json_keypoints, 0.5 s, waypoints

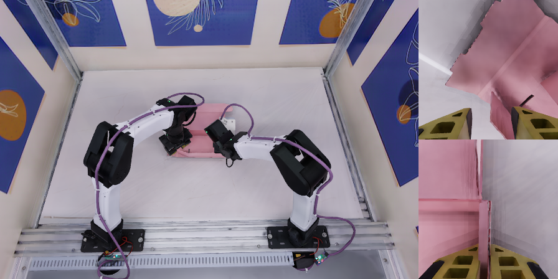R 361 -83 24, 61 -3 -80, -2 -100 2, 6. L 320 103 48, 2 3 -100, 59 -81 -1, 35. Camera -179 -11 955, 51 -1 -86, -2 -100 0
{"right": {"points": [288.3, -79.4, 119.1, 361.2, -70.5, 23.4, 360.6, -96.0, 24.0]}, "left": {"points": [317.7, 100.0, 167.6, 336.7, 80.8, 47.4, 304.2, 125.7, 47.9]}}

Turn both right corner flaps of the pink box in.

{"right": {"points": [288.3, -79.4, 119.1, 361.1, -73.4, 23.3, 360.6, -93.4, 23.8]}, "left": {"points": [320.0, 94.9, 160.0, 341.8, 77.2, 40.1, 309.8, 122.7, 40.4]}}
